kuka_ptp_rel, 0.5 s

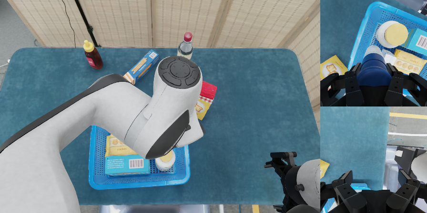R joints 1 -50 -7 -159 -5 108 34, 288 -279 321, 0 1 -100, -98 -18 -1, 85. L joints -6 -5 -26 -133 -4 128 74, 418 -16 244, -2 -1 -100, -53 85 0, 47. Camera 250 2 855, 36 3 -93, 12 -99 1

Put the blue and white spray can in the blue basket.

L: PTP_REL {A1 -0.48, A2 5.24, A3 0.35, A4 -2.47, A5 3.70, A6 7.04, A7 -2.71}
L: GRIP(6.8)
